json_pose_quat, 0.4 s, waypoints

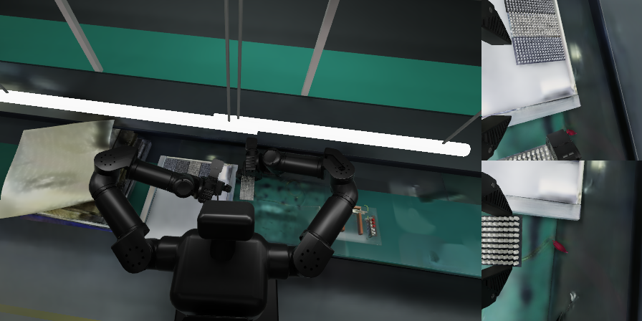R 438 -75 123, 18 7 -98, 1 -100 -7, 68. L 383 74 159, 51 2 -86, -23 -96 -16, 90. Camera -147 -40 1260, 52 0 -86, 5 -100 2
{"right": {"position": [0.438, -0.075, 0.123], "rotation": [0.034, -0.995, -0.004, -0.091], "gripper": 0.068}, "left": {"position": [0.383, 0.074, 0.159], "rotation": [0.049, -0.955, 0.135, -0.258], "gripper": 0.090}}

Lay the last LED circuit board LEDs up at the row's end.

{"right": {"position": [0.442, -0.067, 0.130], "rotation": [0.059, -0.989, 0.094, -0.099], "gripper": 0.056}, "left": {"position": [0.373, 0.049, 0.155], "rotation": [0.039, -0.934, 0.187, -0.303]}}
